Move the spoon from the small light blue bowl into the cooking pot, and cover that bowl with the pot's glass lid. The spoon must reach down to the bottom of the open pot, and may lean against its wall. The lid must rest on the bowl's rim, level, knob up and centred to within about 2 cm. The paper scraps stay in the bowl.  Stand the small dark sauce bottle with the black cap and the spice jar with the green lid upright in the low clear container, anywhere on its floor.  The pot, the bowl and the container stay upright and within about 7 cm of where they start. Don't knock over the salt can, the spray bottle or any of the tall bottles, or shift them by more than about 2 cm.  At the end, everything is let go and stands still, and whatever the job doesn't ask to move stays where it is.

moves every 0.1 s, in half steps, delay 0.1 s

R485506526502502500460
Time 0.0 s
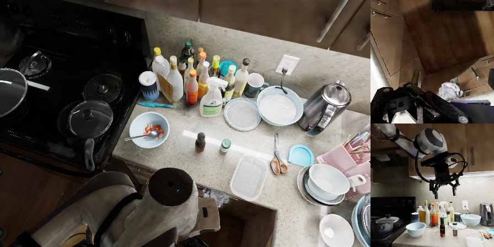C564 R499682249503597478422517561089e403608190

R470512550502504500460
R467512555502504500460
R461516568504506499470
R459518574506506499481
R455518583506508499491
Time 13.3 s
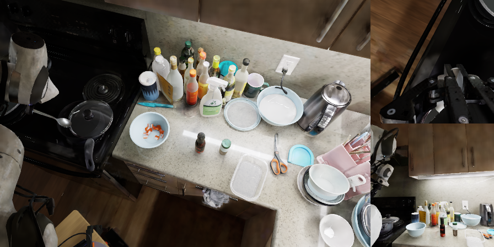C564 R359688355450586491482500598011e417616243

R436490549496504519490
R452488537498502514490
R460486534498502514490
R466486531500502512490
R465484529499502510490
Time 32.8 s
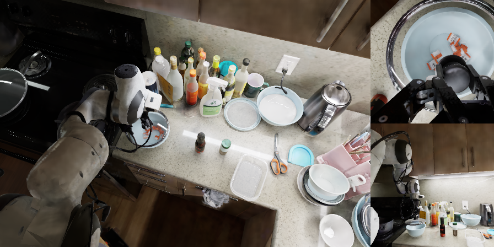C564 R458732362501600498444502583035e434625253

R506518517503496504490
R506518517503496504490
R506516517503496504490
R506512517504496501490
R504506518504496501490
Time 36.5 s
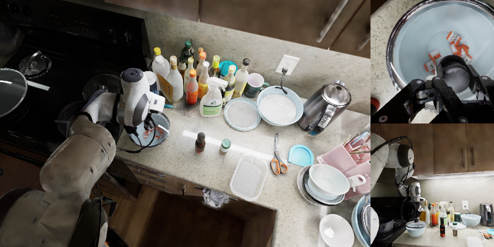C564 R459738364499600498442501581035e436628256

R503530506
R503524508
R503518510
R503516510506500497490
R503514510506500497490
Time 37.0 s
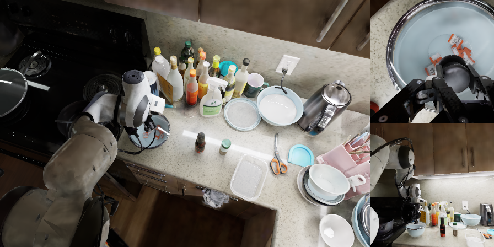C564 R459741364499600498442501581035e436629257

R503514506
R504510501
R504506497
R504504497
R504504497
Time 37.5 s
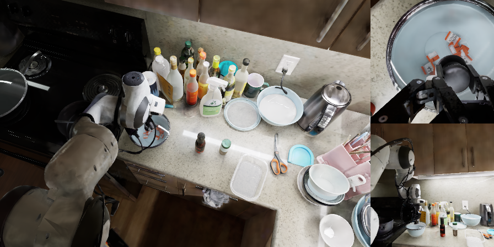C564 R459742365499600500442500581035e436629257

R503504496
R503504496
R501504496
R501504496
R501504496
R501504496
R501504496
R501504496500502500530
R501502496498502500530
R501502496498502500530
R500500500500502500522
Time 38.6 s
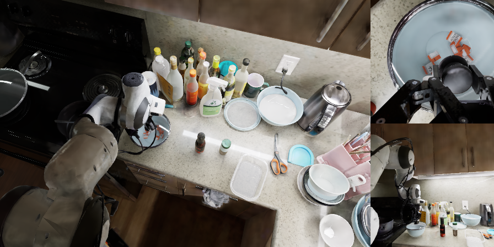C564 R460743364500600499442500581053e436629257

R497496504500502500512
R495494507
R495494507
R497494506
R499494506
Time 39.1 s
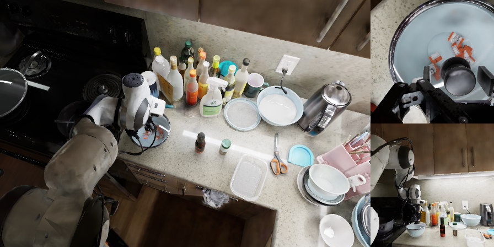C564 R460743364500600499442501582065e436629257

R501494504
hold
hold
hold
hold
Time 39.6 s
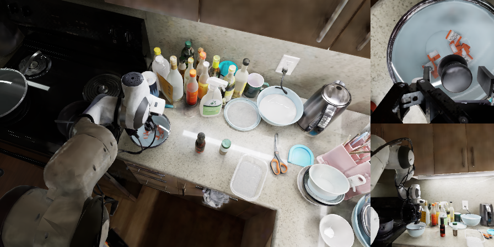C564 R460742365500600500443500582065e436629257

hold
hold
hold
hold
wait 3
R502476500500500502493
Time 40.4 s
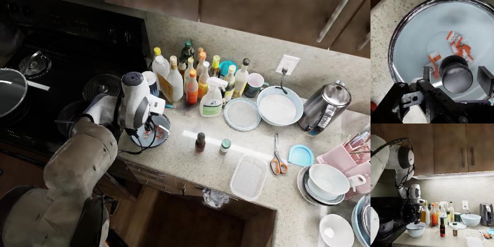C564 R459742365500600499442501582065e436628257

R504452499500500502493
R525420493502496500495
R544398484504492497500
R574394468506484497500
R597400457507478495500
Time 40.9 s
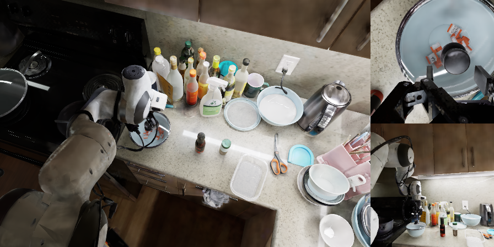C564 R465730365502600500441501581058e436626254

R599422453507476495500
R592444451507476495500
R580460453508476497500
R548478463506480497500
R548482465506480497500
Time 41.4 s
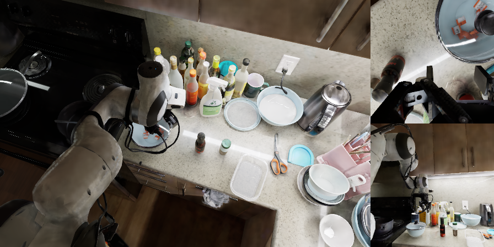C564 R483719359506600504433501574058e438622247

R552482465508480497500
R568478463510478497500
R555482471510482497500
R561488470512482496500
R563492471512482496500
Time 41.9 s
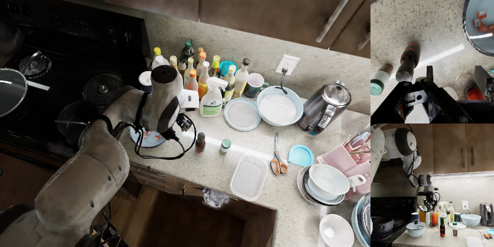C564 R495715353508600505426502568058e440620243

R573496470514480496500
R575506470514482498500
R569514475512484498500
R556518480510486499500
R543520490510488499500
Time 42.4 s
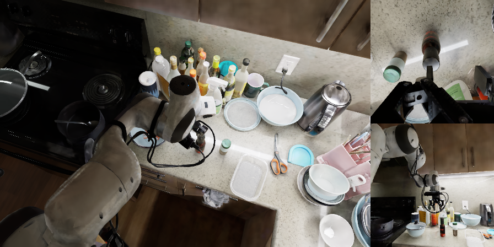C564 R510715347510599509421502561058e443620241

R526518499510490499500
R519522504510492501500
R513524506508492501500
R513524506508494501500
R515524506508494501500
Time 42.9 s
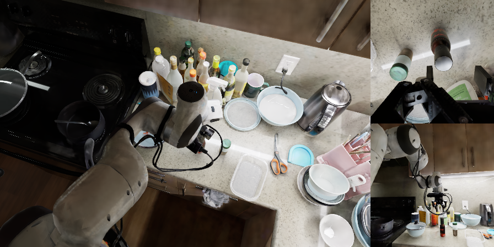C564 R514718346510599510419502559058e445621241

R517524506508496501500
R517522506508496499500
R517522508508496499500
R513516508508496499500
R511512507508494499500
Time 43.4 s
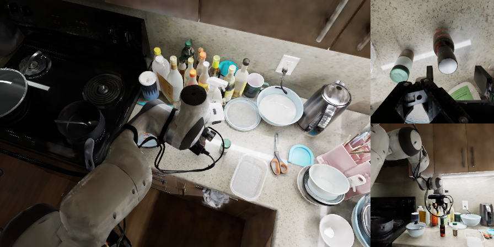C564 R515721346510599510419502559058e446622242

R509508507508494499500
R509504507508496499500
R509504505508496499500
R509504505508496499500
R504506503506496501500
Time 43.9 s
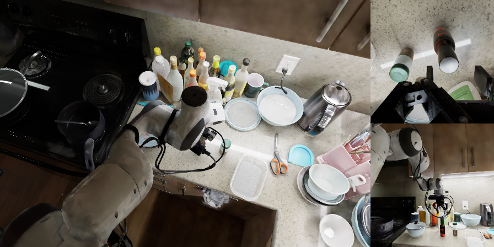C564 R516722347510599512418501558058e447622242

R500504500
hold
hold
hold
hold
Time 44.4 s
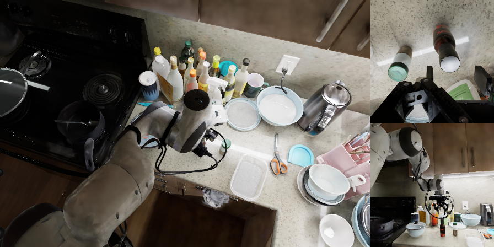C564 R517723347509599514418500557058e447623243

hold
R501520504
R503536508
R503540510
R506546511
R508544513
R508538511
R508532511
